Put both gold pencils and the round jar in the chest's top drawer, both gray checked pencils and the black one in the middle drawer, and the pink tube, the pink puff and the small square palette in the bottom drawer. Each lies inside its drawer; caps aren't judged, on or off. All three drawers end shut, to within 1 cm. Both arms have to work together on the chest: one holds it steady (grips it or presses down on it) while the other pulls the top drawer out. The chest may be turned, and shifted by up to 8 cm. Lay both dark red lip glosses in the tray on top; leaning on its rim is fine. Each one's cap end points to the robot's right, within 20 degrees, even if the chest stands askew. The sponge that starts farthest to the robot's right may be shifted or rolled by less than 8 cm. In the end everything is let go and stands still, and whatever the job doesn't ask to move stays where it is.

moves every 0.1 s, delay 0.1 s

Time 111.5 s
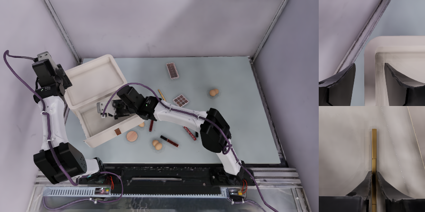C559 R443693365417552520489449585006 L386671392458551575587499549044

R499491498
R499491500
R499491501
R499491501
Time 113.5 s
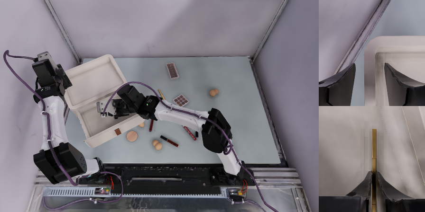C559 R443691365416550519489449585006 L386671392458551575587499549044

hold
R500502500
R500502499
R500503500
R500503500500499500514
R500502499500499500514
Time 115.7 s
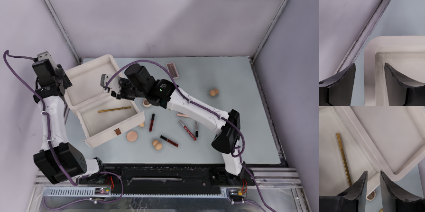C559 R457662373419545538518456588019 L386671392458551575587499549044

R538521528489518500500
R535526529489519500500
R534530530489519501500
R530530527490517501500
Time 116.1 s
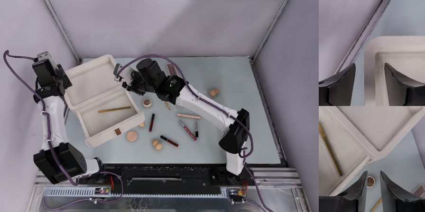C559 R468665381425546548533464587019 L386671392458551575587499549044

R529535527490518502506
R527537528490518502506
R525537525491517502500
R525540526491517502500
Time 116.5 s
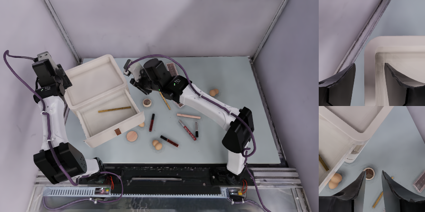C559 R475673388432549555547472584025 L386671392458551575587499549044

R525543526491518502500
R525546525490518502500
R526548525490518502500
R526551525490518502500
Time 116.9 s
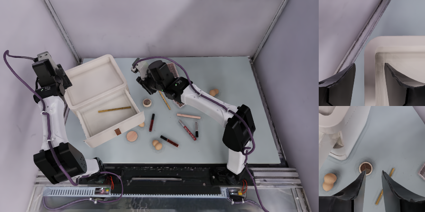C559 R481682394439551561560480577025 L386671392458551575587499549044

R527556525489517501500
R520549518491513500500
R520552518491513499500
R521560518490514498500
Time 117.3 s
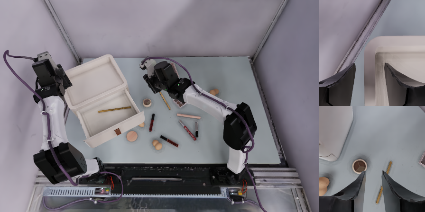C559 R487687400445551566571486569025 L386671392458551575587499549044

R525570519488515498500
R523565516488512496500
R518554510490509496500
R518552509491510497500
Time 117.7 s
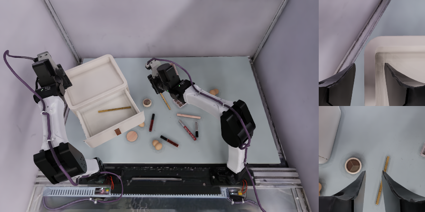C559 R492697405451555568578491562025 L386671392458551575587499549044

R521557510490512498500
R526566511488513497500
R526567511488513496500
R524564508489512496500
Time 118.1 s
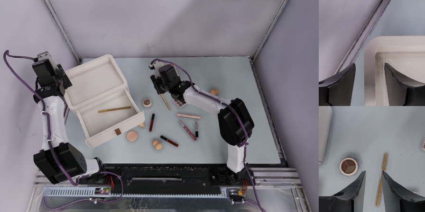C559 R496704407456556570583496556025 L386671392458551575587499549044

R518557504490510496500
R515552502491509497500
R514550501491508496500
R516549501491508496500
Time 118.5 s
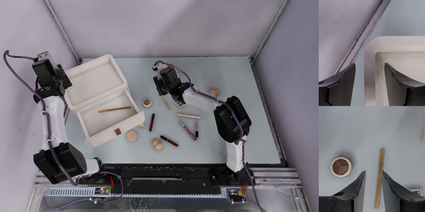C559 R497709409459558570586499551025 L386671392458551575587499549044

R516548500492507495500
R517548499492507495500
R517548499492507495500
R516548499491507495500
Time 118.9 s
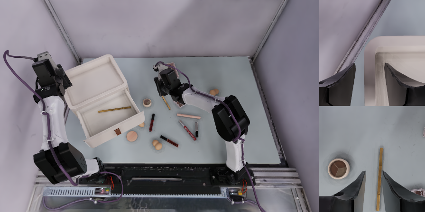C559 R498712410461559571588501547025 L386671392458551575587499549044

R516545498492506495500
R515543497492505495500
R515539497493504494500
R514537497493503494500
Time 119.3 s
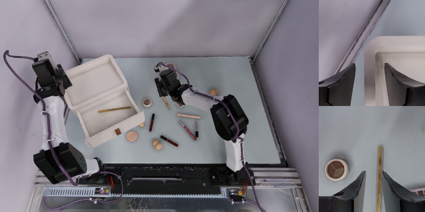C559 R498714410462560571589502545025 L386671392458551575587499549044

R515538497493503494500
R514538497493503494500
R513535496494503494500
R509524496495502496500
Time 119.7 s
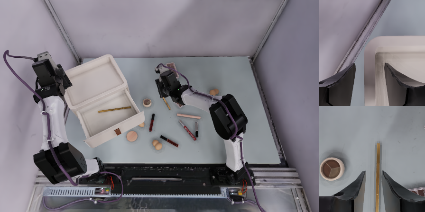C559 R501721410466564569590501543025 L386671392458551575587499549044

R504509497
R500497499
R500495500
R500496500
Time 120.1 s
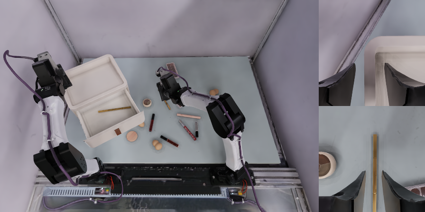C559 R502725409468566568590500543025 L386671392458551575587499549044

R500496500
R500496500
R500496500
R500496500
R500496500
R500495500
R499495500
R499495500
R499504501
R499511501
R499517502
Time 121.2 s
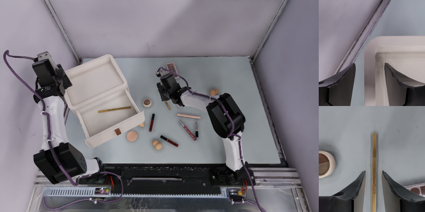C559 R502725409468566568590500543025 L386671392458551575587499549044

R500518502
R499520502
R499523502
R499525501
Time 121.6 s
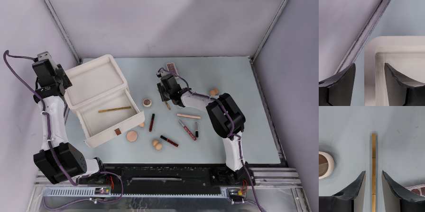C559 R502726409467565569591500542025 L386671392458551575587499549044

R499528500
R499528499
R499528499
R499527500
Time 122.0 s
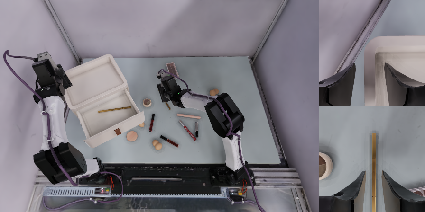C559 R502728409467565569591500542025 L386671392458551575587499549044

R499526500
R500524499
R500521499
R500520499
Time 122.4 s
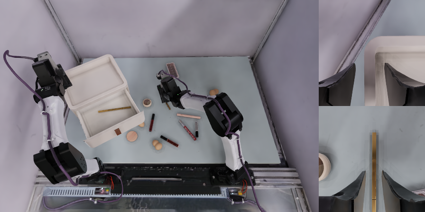C559 R502730410467565569591500542025 L386671392458551575587499549044

R500519499
R500519499
R500518498
R500512498
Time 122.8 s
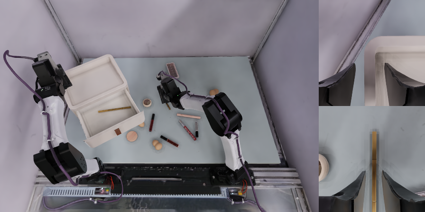C559 R502734409468565568591500542025 L386671392458551575587499549044

R499503499
hold
hold
R500501499500500500475
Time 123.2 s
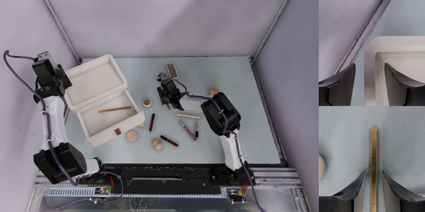C559 R502735410468565569591500542025 L386671392458551575587499549044

R500501499500500500475
R500495499500500499484
R500489498500500499495
R500478498500500499495
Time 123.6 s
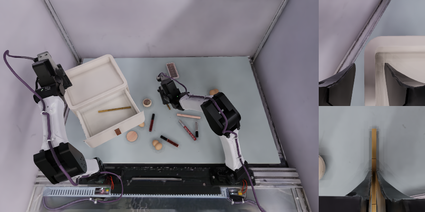C559 R502735410468565569591500542006 L386671392458551575587499549044

R500467499500500499495
R500457497501496499495
R499446496503492498495
R493431489507486499495
R487416485510480499495
